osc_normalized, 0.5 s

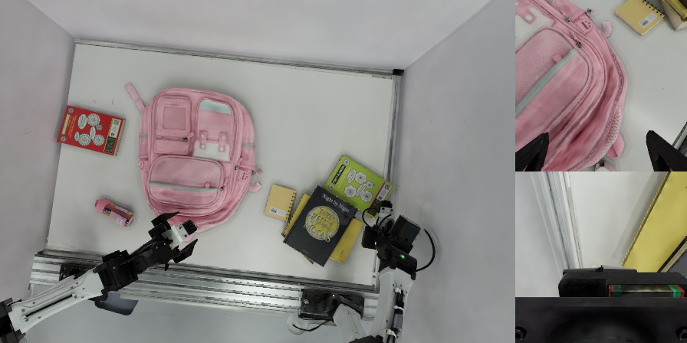R 255 -496 67, 21 -4 -98, 5 100 -3, 0. L 209 87 140, 44 -44 -78, -77 -63 -8, 96. Camera 357 -126 1174, 4 1 -100, 10 -99 -1

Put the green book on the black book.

[0.001, 0.002, -0.166, -0.001, -0.005, -0.004, 1.00, 0.000, 0.000, 0.000, 0.000, 0.000, 0.000, -1.00]
